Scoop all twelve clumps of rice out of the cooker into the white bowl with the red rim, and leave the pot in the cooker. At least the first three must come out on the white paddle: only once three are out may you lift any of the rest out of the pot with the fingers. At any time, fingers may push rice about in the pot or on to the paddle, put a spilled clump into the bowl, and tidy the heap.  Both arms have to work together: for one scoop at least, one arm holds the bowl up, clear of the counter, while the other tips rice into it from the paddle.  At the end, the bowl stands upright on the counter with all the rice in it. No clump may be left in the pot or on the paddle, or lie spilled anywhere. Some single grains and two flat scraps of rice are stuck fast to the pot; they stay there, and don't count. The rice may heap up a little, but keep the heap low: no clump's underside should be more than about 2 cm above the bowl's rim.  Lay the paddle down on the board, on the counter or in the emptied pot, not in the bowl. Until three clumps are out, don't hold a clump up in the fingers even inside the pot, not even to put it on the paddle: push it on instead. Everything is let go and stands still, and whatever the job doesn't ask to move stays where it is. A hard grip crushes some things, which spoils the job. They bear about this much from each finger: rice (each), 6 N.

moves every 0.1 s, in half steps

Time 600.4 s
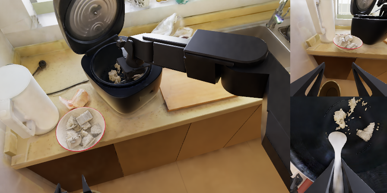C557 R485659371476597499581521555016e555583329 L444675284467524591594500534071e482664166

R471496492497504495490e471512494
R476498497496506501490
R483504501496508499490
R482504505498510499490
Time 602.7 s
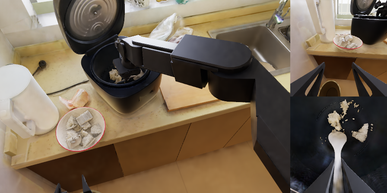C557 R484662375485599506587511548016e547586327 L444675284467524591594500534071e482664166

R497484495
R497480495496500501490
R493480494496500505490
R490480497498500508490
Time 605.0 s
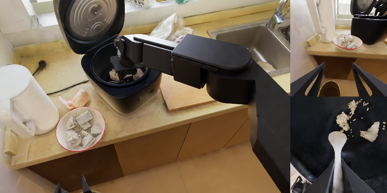C557 R479660373474597499588524542016e548587327 L444675284467524591594500534071e482664166

R505492512
R502492509
R500492506506498495490
R504494509508498494490
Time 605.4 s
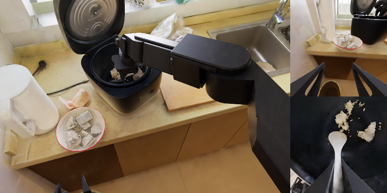C557 R480660374476597499588522542016e547587327 L444675284467524591594500534071e482664166

R504494507510498495490
R507496506510498493490
R509494511510498493490
R513494514510498493490
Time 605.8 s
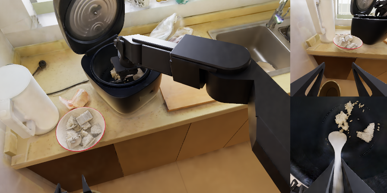C557 R480661374478598503588518544016e547586327 L444675284467524591594500534071e482664166

R513494518509498492490
R517494521509498492490
R517494526510500493490e498500499
R517496526511500491490
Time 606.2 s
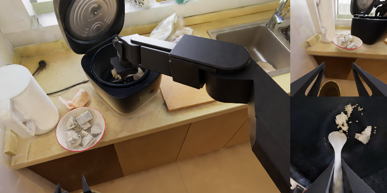C557 R481661375482598506587513548016e546586326 L444675284467524591594500534071e482664166

R514496525510502493490
R511496528510500493490
R512498531512500493490
R500500500500500500490
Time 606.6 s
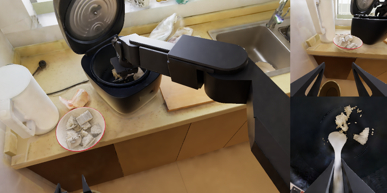C557 R481661376485599507586510550016e546586326 L444675284467524591594500534071e482664166

R500500500
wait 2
R499494496500508506490
R498486487497516512490
R492484485496518515490
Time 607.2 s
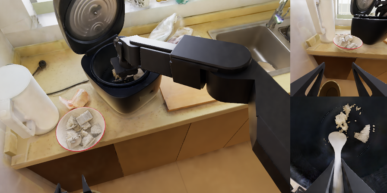C557 R481660374481598508590514542016e548586327 L444675284467524591594500534071e482664166

R483484487493520517490
R474490488492514514490
R478498491491510510490
R480500496490510507490
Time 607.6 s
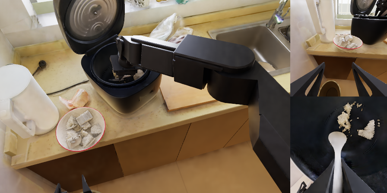C557 R478659373474596505592523531016e549587327 L444675284467524591594500534071e482664166

R475500499492510506490
R473498499494508507490
R476502497494508507490e483518493
R482502499494508505490e487518494
